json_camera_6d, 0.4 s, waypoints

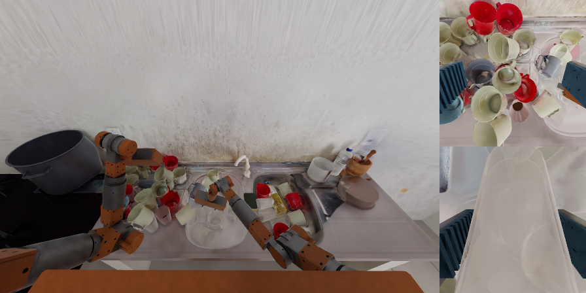R -61 345 863, -12 58 81, 96 27 -5, 63. L -310 83 679, 1 35 94, 100 0 -1, 88. Base. Camera 925, -1 -77 -63
{"right": {"position": [-0.061, 0.345, 0.863], "rotation": [0.244, -0.772, 0.586, 0.962, 0.270, -0.045], "gripper": 0.063}, "left": {"position": [-0.310, 0.083, 0.679], "rotation": [0.004, -0.936, 0.353, 1.000, -0.001, -0.014], "gripper": 0.088}, "base": [0.000, 0.000, 0.000]}

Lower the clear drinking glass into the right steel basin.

{"right": {"position": [-0.041, 0.289, 0.799], "rotation": [0.249, -0.769, 0.589, 0.960, 0.276, -0.045], "gripper": 0.023}, "left": {"position": [-0.310, 0.083, 0.679], "rotation": [0.006, -0.935, 0.354, 1.000, 0.001, -0.014], "gripper": 0.088}, "base": [0.000, 0.000, 0.000]}
